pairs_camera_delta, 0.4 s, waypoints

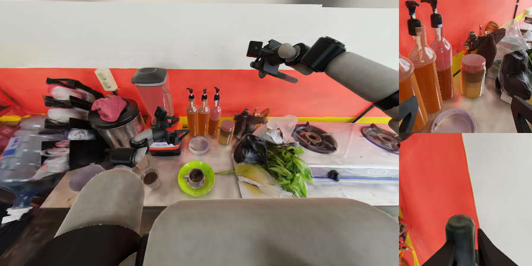R 240 -289 532, -28 -23 93, 19 -97 -18, 18. L -77 -33 557, 81 -32 49, 58 59 -57, 89. Base. Camera 636, 1 -70 -71

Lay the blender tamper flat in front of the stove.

R: position x=+105 y=+92 z=+50 rotation rx=-17.9 ry=+4.5 rz=-19.4 grip=-18 | L: position x=+55 y=+4 z=+25 rotation rx=-1.8 ry=-4.9 rz=-3.1 grip=+1 | base forward=+0 left=-1 turn_left=+0.1
